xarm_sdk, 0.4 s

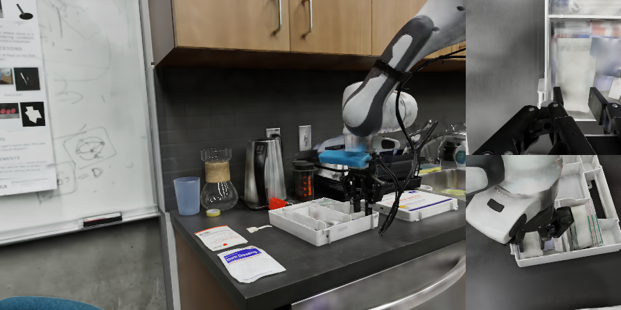R 473 18 45, -1 -1 -100, 100 9 -1, 34. Camera -125 646 317, 92 -38 -12, -39 -92 -6
arm.set_servo_cartesian([473.4, 17.8, 44.9, -179.4, 0.7, 95.2])
arm.set_gripper_position(328)

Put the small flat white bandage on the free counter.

arm.set_servo_cartesian([470.1, 20.8, 43.3, -179.6, -0.2, 95.9])
arm.set_gripper_position(326)
